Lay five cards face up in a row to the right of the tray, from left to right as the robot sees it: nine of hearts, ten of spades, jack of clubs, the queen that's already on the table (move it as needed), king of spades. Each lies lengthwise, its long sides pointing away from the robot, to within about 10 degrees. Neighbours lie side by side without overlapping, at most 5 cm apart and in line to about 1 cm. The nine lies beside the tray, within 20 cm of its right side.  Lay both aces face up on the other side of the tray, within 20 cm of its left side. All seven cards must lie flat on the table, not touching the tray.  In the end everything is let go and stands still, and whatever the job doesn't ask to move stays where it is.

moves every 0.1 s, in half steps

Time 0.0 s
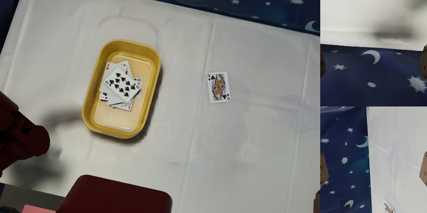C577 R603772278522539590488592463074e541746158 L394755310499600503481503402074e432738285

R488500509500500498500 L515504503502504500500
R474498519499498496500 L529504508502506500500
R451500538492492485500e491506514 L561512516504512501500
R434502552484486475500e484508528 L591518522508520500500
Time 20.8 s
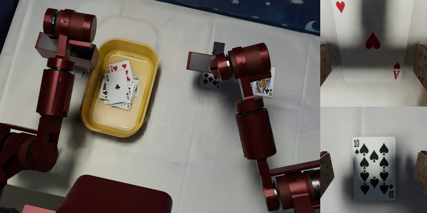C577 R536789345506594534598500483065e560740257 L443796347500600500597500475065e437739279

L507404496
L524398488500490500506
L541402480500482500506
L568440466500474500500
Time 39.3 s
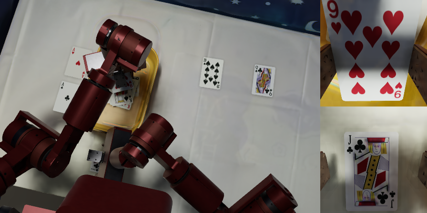C577 R463795281467594507520500598071e545749241 L474791337500600500403500477055e443736276

R500516498
R500514500
R500510500
R500508500
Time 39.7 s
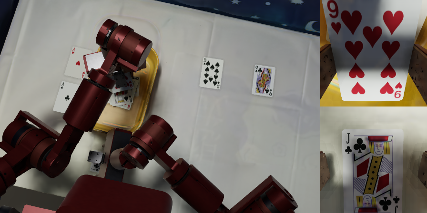C577 R462798281467594507520500598071e545750240 L474791337500600500403500477055e443736276

R500504500
hold
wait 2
R500510500
R500518500
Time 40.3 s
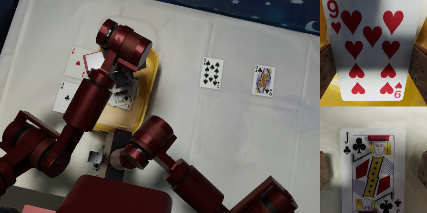C577 R462799281467594507520500598071e546750240 L474791337500600500403500477055e443736276

R502516500
R500510500
R500504500500500500479
R500502500500500500479
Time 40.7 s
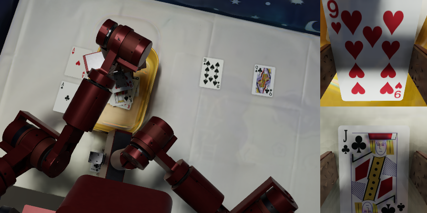C577 R462800281466594507519500598057e546750239 L474791337500600500403500477055e443736276

R503504497500500500493
R502498500500500500495
R502500500500500500495
R500500500500500500495
R500488500500500500505
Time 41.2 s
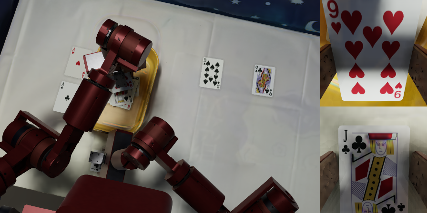C577 R463800281466594507519500598055e546750240 L474791337500600500403500477055e443736276

R500474500
R500464500
R500456500
R500474500
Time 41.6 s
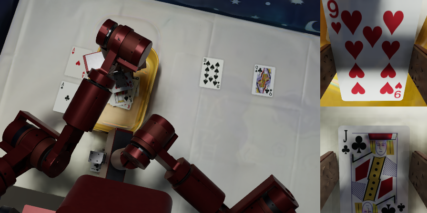C577 R463794280467594507519500598055e546749241 L474790337500600500403500477055e443736276

R499494502
hold
hold
hold
R500484500 L498482499
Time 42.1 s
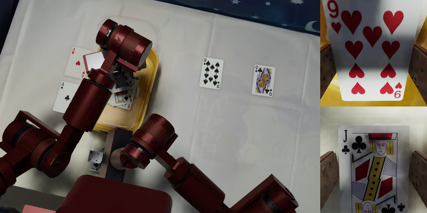C577 R463793281467594507520500598055e546749242 L474790337500600500403500477055e443736276

R502468501 L495466497500498500500
R517444512500508500500 L470446478500486500500
R532428523500516500500 L449432458500474500500
R559442544500530500500 L441444434498460500500
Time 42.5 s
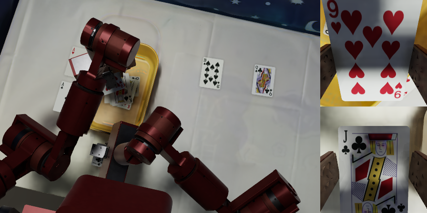C577 R468781284467594509528501596055e546747245 L467778331500600500407500463055e443738273

R584462559500540500500 L442458417498450500500
R595484564500544500500 L453472402500446500500
R595496564500546500500 L464478398500444500500
R597506566500546500500 L479488394498444500500
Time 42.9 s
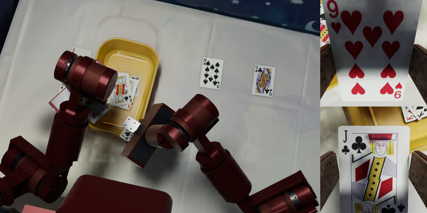C577 R488777298472594520558500581055e555748247 L458771311500600500431500428055e440746261

R597508564500544500500 L491496391498442500500
R597512564500544498500 L508516391500444500500
R595514564500546500500 L521532395500448500500
R595516564500546500500 L529566415498460500500
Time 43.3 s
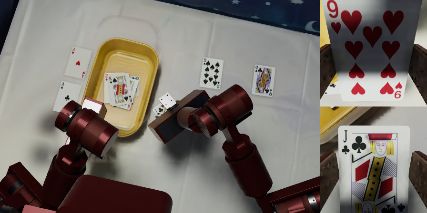C577 R508780311480594528582501557055e564750247 L460776289500600500467500406055e435752246

R597518564500544500500 L536596434498470500500
R593518563500544500500 L525602459500482500500
R595520564500546498500 L515604478500492500500
R592522561500544498500 L506574490e493496452
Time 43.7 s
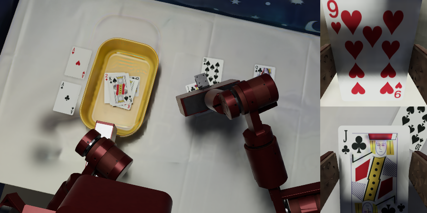C577 R528784324491594532597501526055e569750248 L465796282500600500478500402055e430755230

R595524562500544500500 L501546494e508488463
R595530562500544500500 L501520496498500500514
R593536563500544500500e500490510 L500506498498500500509
R575544550500536500500e493494506
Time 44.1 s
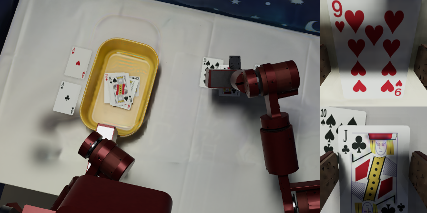C577 R548792337502594533600500494055e572748251 L465801281500600499479499402065e430754226

R558552538500528500500
R534544521500514500500
R512534509
R503518503500502500514
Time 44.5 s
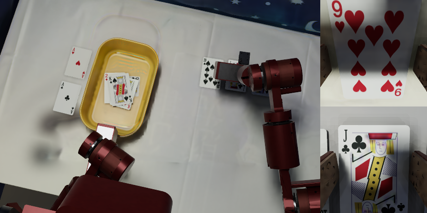C577 R554799342505594533599501484060e572747251 L465801281500600499479499402065e430754226

R502506500500502500509
hold
Re489502496
Re489502496
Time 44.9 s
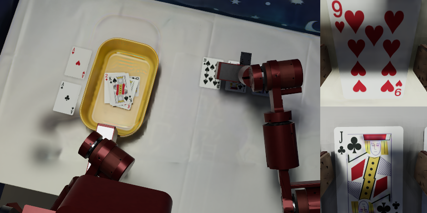C577 R555800342505594533599500484065e571748251 L465801281500600499479499402065e430754226

hold
hold
hold
hold
R499486496
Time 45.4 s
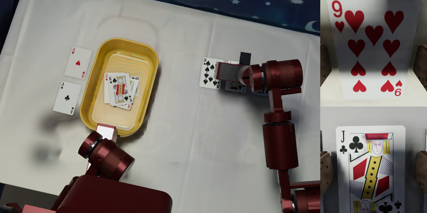C577 R554799342505594533599500484065e571748250 L465801281500600499479499402065e430754226

R498472492500498500500
R487458462500486500500
R476448434500478500500
R462460415500470500506
